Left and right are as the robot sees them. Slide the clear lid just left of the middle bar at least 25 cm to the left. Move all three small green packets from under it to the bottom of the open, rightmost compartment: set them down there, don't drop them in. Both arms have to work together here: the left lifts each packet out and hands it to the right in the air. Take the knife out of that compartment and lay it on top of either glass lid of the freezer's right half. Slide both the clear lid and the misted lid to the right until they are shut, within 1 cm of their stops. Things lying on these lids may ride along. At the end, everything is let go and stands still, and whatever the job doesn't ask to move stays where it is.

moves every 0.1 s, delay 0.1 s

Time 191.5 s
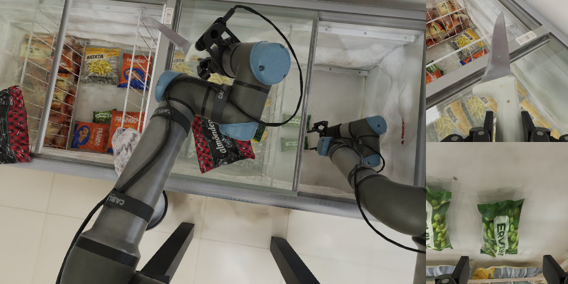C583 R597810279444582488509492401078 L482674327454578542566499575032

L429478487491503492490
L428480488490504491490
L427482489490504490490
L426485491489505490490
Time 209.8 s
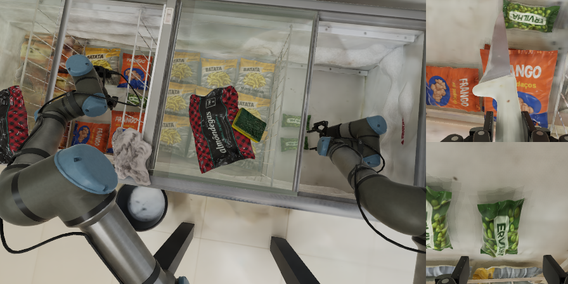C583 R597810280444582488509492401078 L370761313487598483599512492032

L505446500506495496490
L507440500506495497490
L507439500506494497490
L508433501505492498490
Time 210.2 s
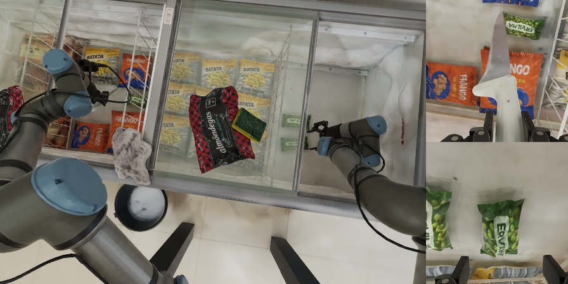C583 R597810280444582488509492401078 L372741313493599489600507499032

L508427501504490498490
L508423502503488499490
L507422503503488499490
L506422503503488499490
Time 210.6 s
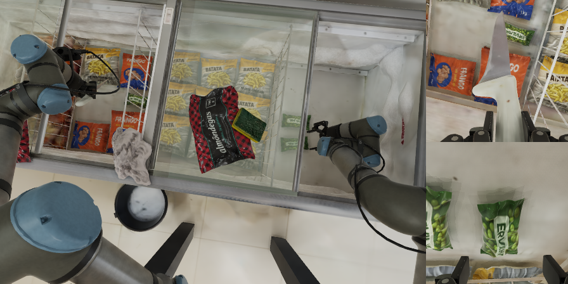C583 R597810280444582488509492401078 L375714313496600492599505514032

L506422504503488499490
L506422504503488499490
L505422503503488499490
L510423503504487499490
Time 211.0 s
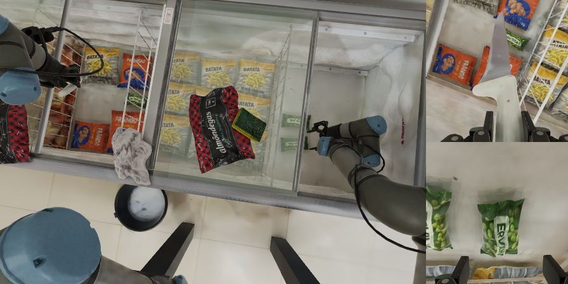C583 R597810280444582488509492401078 L377686314498600495596503528032

L515424504504486499490
L532434506506485501490
L546442508508486503490
L564466509512488506490
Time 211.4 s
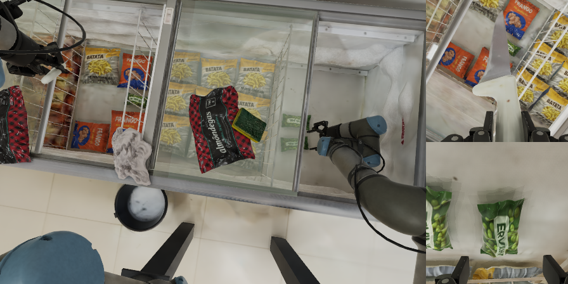C583 R597810280444582488509492401078 L386662316498600502589501545032

L570482510514490509490
L576501509514491510490
L574507509512492509490
L575512509511493508490
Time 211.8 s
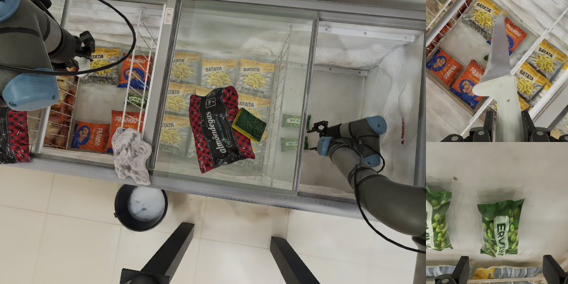C583 R597810280444582488509492401078 L413659319485597518583502556032

L574513509511493508490
L575512509512492509490
L574513509512492509490
L574515509512493509490
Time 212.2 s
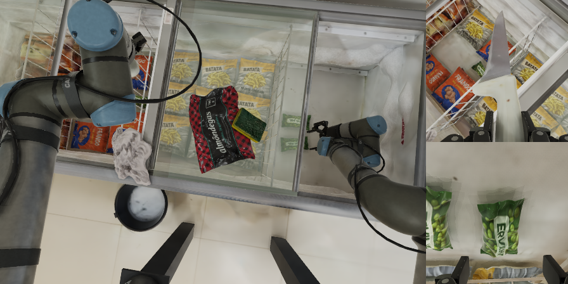C583 R597810280444582488509492401078 L440663322473591530577502564032

L574517509511493508490
L574519510511493508490
L573520512511493508490
L572522513509495508490
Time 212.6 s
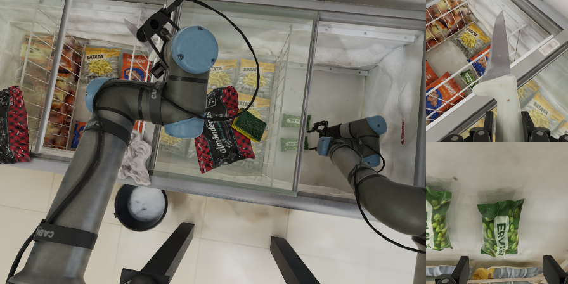C583 R597810280444582488509492401078 L466670325460583539571500571032

L572523513507496507490
L571526514505497506490
L571527514505497506490
L570529515505497506490
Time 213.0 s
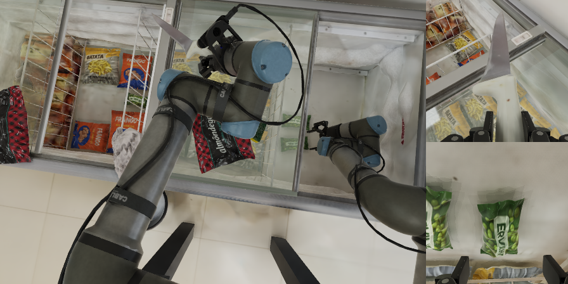C583 R597810280444582488509492401078 L492678330452576544567500574032

L570530514505498506490
L569530515505498506490
L569530515505498506490
L565532514505497505490
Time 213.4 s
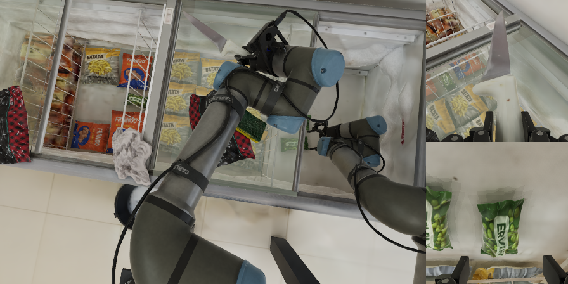C583 R597810280444582488509492401078 L517688336445569547565501576032

L561536512505498505490
L544540509503499503490
L529542506
L511538502
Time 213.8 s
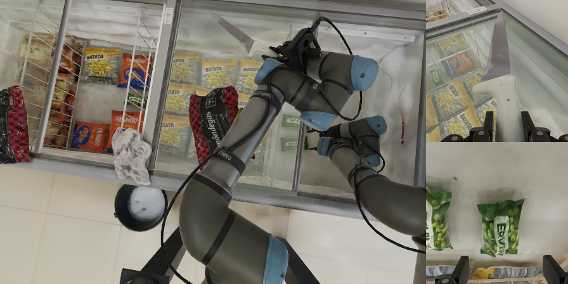C583 R597810280444582488509492401078 L534702339441564549564500577032

L506531500
L501523499
L501520499
L501515499
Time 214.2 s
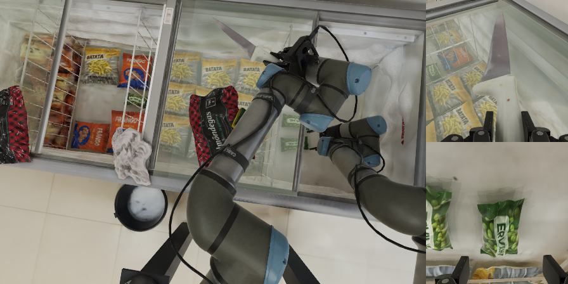C583 R597810280444582488509492401078 L536711340441564549564500577032

L501513499
L501509499
L501508499
L501507499
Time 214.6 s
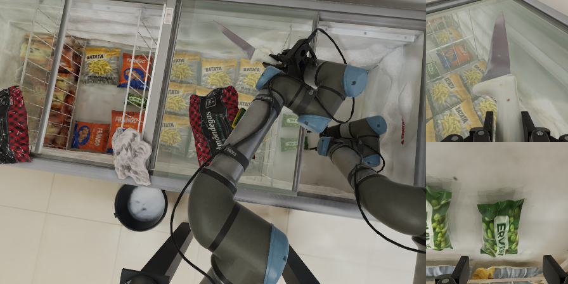C583 R597810280444582488509492401078 L535714340441564549564500577032

L501506499
L501503500
L501502500
L501502499
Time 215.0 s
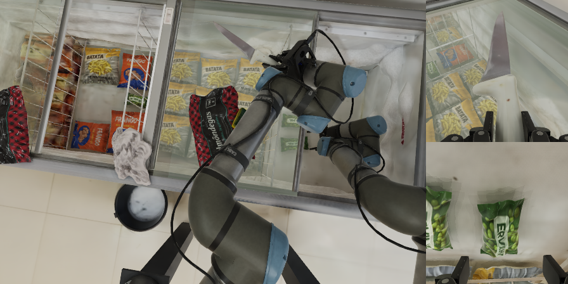C583 R597810280444582488509492401078 L536715339441564549564500577032

L501502499
hold
hold
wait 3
L500500500500500500539
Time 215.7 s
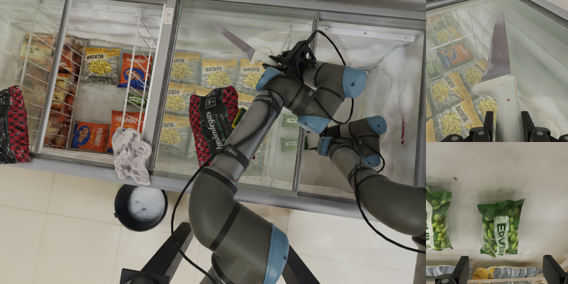C583 R597810280444582488509492401078 L536715339441564549564500577032

L500500500500500500539
L500500500500500500539
L500500500500500500530
L500500500500500500518
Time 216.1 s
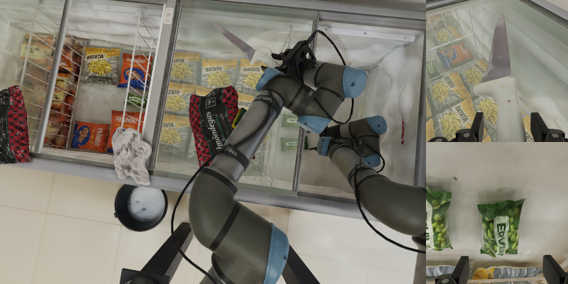C583 R597810280444582488509492401078 L536715339441564549564500577065

L500500500500500500506
hold
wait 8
L505481502
L510463504500500499500
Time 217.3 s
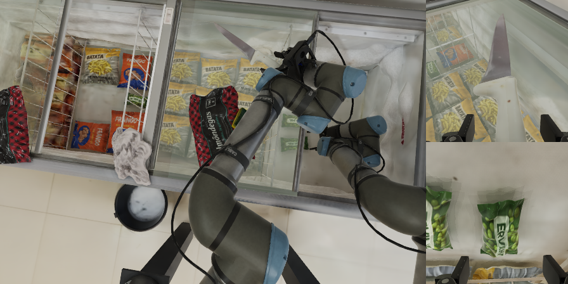C583 R597810280444582488509492401078 L536714339441564549564500577071

L510453502
L507456498501501498500
L500461495
L496464494502501499500
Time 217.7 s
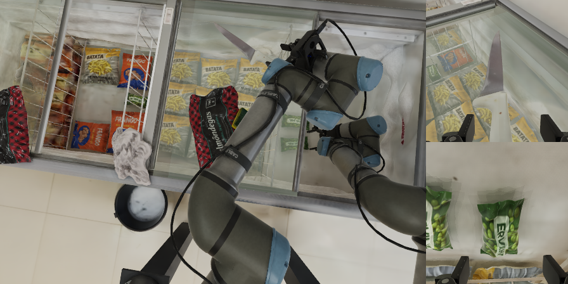C583 R597810280444582488509492401078 L539699339442565550564499576071

L476466493498498495500
L458466492494495490500
L438471492490493486500
L431477493490492485500
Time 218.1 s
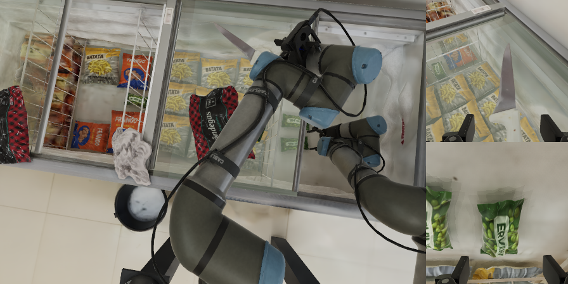C583 R597810280444582488509492401078 L527688336447573543560497580071

L425481494489492484500
L425481494489492484500
L425481493489493484500
L426480494490493484500
